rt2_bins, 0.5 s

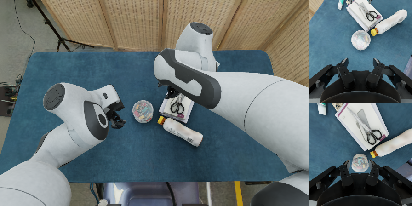R 575 -57 169, -14 27 -95, -88 -47 0, 57. L 470 131 171, 17 -29 -94, -88 -48 -1, 74. Camera 245 -13 868, 36 0 -93, 0 -100 0

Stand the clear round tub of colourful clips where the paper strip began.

0 129 128 130 128 127 128 1 129 128 130 127 128 127 0
